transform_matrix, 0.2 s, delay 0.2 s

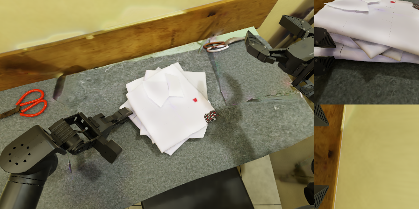R 481 -237 280, 96 13 -25, 14 -99 3, 108. L 411 199 33, 36 -61 -71, -36 61 -70, 16. Camera 204 146 718, 29 -9 -95, -29 -96 0
right matrix: 0.242 0.145 0.959 0.481 0.060 -0.989 0.134 -0.237 0.968 0.026 -0.248 0.280; gripper: 0.108
left matrix: -0.862 -0.359 0.357 0.411 -0.506 0.614 -0.605 0.199 -0.002 -0.703 -0.711 0.033; gripper: 0.016

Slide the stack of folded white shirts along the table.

left matrix: -0.875 -0.344 0.342 0.415 -0.485 0.619 -0.618 0.195 0.001 -0.706 -0.708 0.035; gripper: 0.000
